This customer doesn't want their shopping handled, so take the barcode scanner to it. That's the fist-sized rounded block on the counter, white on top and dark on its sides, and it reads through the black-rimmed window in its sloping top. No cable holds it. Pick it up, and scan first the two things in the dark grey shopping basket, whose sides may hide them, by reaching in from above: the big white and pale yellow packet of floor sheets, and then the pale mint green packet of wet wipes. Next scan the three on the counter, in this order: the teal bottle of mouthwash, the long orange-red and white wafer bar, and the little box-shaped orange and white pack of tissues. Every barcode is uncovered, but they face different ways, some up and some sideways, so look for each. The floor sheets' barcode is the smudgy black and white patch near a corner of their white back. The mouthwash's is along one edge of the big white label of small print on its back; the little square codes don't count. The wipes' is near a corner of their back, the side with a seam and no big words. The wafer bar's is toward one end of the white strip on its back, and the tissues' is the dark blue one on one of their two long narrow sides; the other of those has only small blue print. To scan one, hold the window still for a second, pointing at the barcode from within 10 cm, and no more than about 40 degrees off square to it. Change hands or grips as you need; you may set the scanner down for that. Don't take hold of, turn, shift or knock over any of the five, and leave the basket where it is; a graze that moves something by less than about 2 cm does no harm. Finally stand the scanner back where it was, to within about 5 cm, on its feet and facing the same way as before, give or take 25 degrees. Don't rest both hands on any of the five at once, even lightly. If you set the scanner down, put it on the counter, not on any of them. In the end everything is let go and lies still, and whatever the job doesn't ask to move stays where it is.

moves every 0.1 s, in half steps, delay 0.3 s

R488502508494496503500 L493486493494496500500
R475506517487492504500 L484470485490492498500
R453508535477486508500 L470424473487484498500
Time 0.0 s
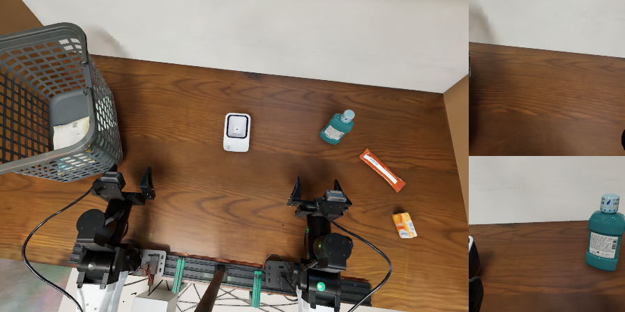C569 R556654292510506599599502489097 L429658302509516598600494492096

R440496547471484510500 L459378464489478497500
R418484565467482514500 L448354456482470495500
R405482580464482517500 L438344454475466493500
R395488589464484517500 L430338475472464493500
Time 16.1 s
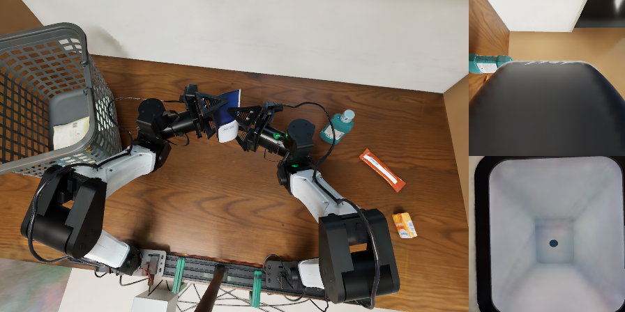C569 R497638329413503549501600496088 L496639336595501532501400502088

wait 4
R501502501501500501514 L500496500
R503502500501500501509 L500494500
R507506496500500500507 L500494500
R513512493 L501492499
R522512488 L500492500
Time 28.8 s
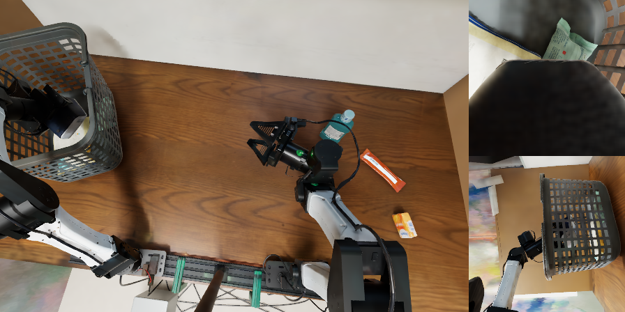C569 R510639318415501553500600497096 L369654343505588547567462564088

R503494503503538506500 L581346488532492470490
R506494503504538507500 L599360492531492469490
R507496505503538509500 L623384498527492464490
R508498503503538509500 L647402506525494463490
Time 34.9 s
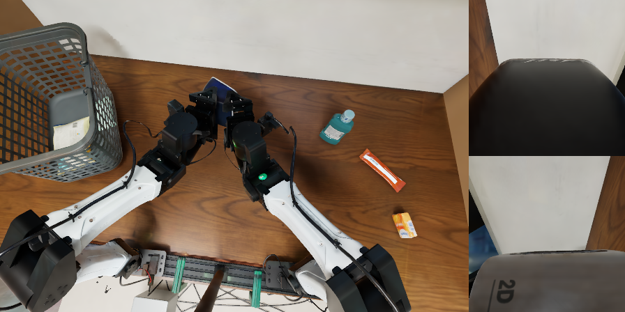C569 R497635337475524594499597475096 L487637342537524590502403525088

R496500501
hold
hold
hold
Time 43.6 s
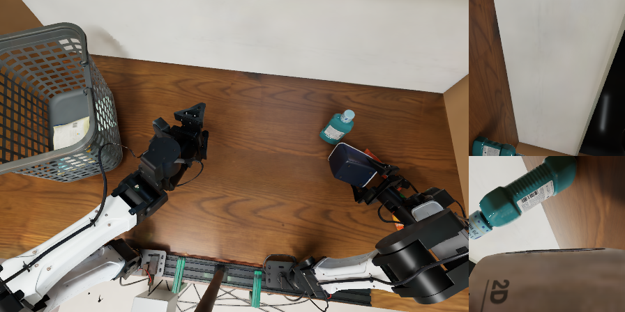C569 R599673306458535584467580450088 L481634326538524589502403525096

R584488526457528548490
R581490526457530551490
R581492526456532549490
R571494518460530545490
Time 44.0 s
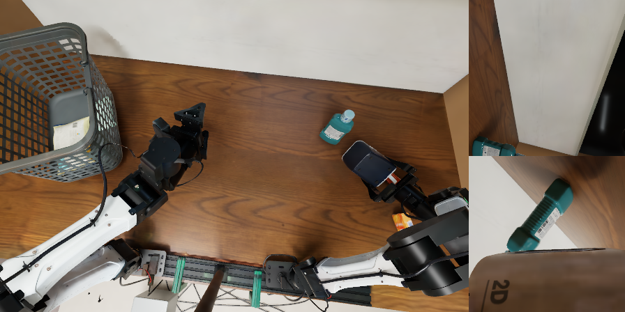C569 R609672307459541581444560442088 L481634326538524589502403525096

R565498514462528541490
R551500505469522531490
R542500502475518523490
R531498501484514512490
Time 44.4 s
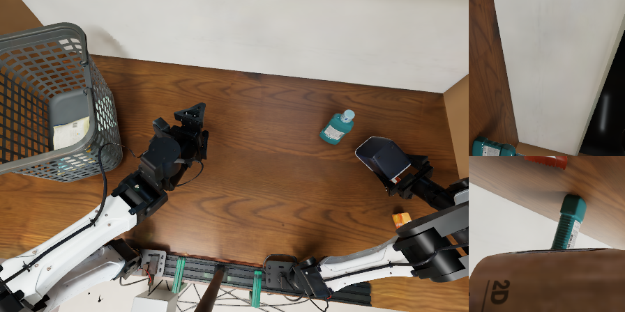C569 R620671310458547578424528442088 L481634326538524589502403525096

R525498501490510507490
R520494504493506501490
R518494505
R515492505
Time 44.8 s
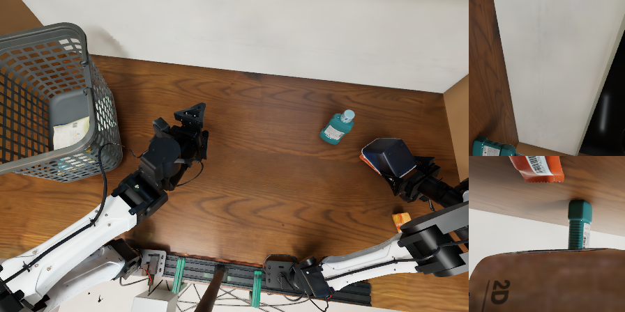C569 R625673310457550575416509447088 L481634326538524589502403525096

R514492503
R514492503500500494490
R513492505500500494490
R511494503
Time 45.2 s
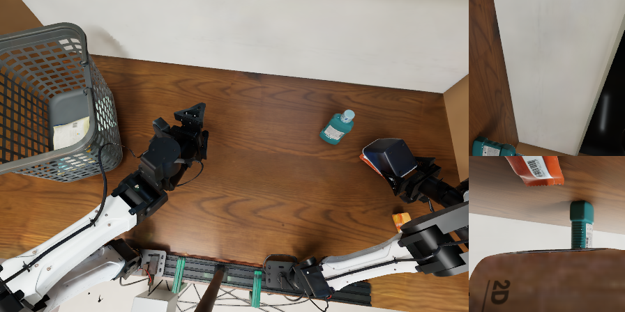C569 R625673310458550575415506448088 L481634326538524589502403525096

R507496502
hold
hold
hold
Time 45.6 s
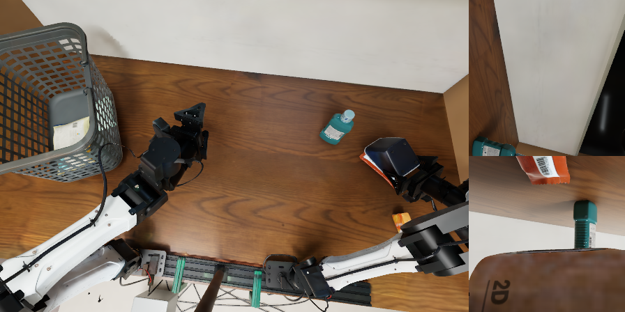C569 R627672311459551575415508448088 L481634326538524589502403525096

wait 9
R506484492497504500490
R513468485497506500490
R525456450496516501490
R531448419496522498490
R531450381494530500490
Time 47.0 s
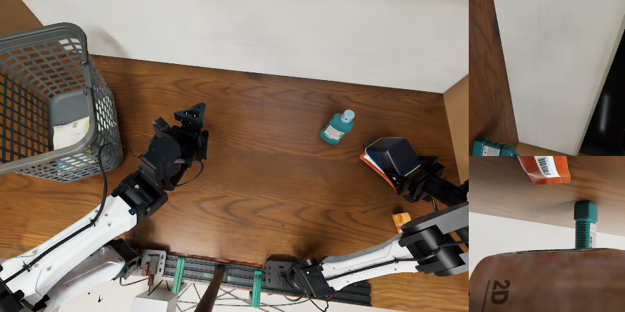C569 R627671310459552575414506449088 L481634326538524589502403525096

R525450357494532497490
R514460345496532498490
R510474343496530498490
R504484360494526497490
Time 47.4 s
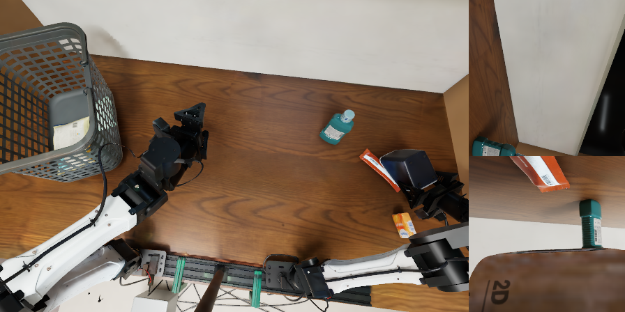C569 R634667296467552579408499462088 L481634326538524589502403525096

R498488377495522494490
R491486410496514493490
R487484433496508493490
R485484460496502493490
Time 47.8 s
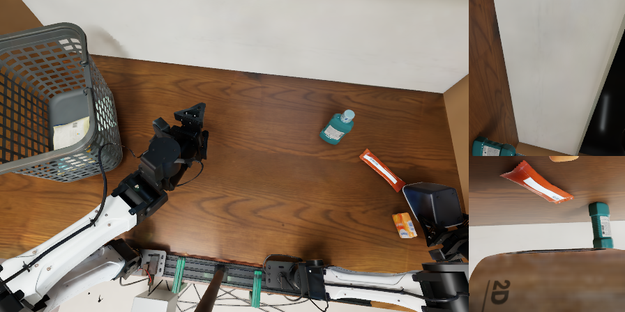C569 R639664266484553583401493485088 L481634326538524589502403525096

R484486477496500493490
R486486491497498491490
R485484498497496491490
R484484501497496491490
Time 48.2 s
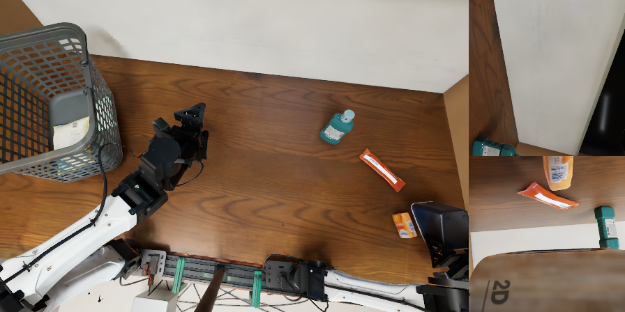C569 R640664257489554583401492492088 L481634326538524589502403525096

R484484501497496491490
R484484501499496493490
R484484501499496493490
R486486502497498494490
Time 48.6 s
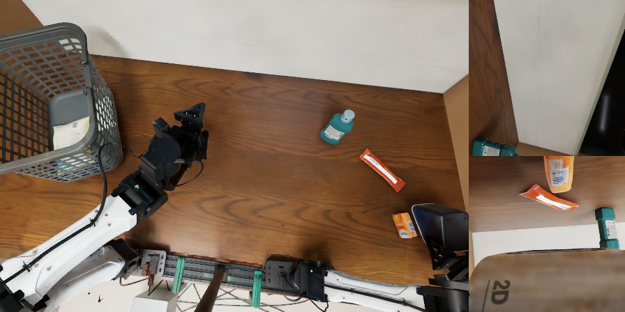C569 R640664257489554583401493492088 L481634326538524589502403525096

R490494501
R494500500
R499506501
R500506500
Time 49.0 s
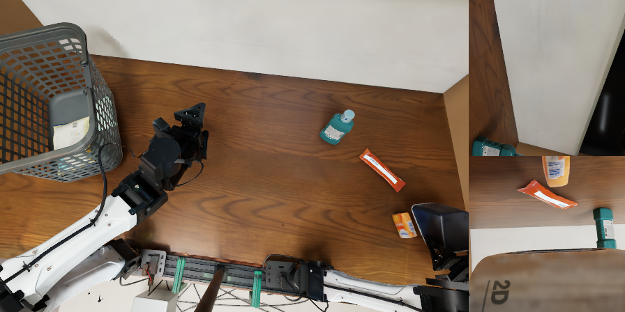C569 R638662257490555583401496491088 L481634326538524589502403525096

hold
hold
hold
hold
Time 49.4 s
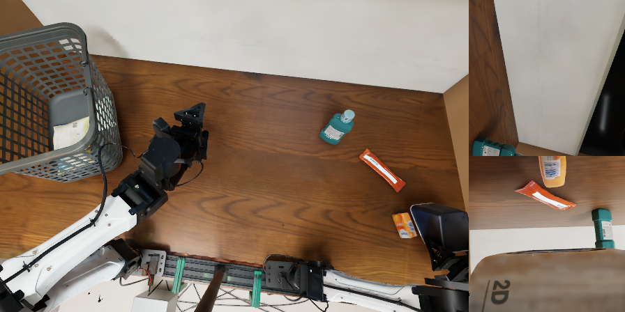C569 R638662256490556582401496491088 L481634326538524589502403525096

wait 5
R493500510505496493490 L500502500497500500500
R484500518506494486490 L500504500496502501500
R466494534512486472490 L503506500494504503500
R454480548516482458490 L507506502493508501500
R442470567522474444490 L510504502490512501500
R433468575526470437490 L511504503490514501500
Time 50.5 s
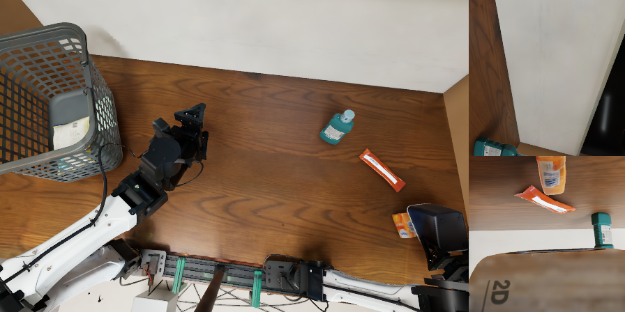C569 R636665257491556583401500489088 L480635326538525589503404526096

R429470577531468436490 L514496506490514501500
R425472575532468435490 L518490508492516500500
R425472572532468435490 L519492509490516501500
R424470571532468438490 L518496508490516501500
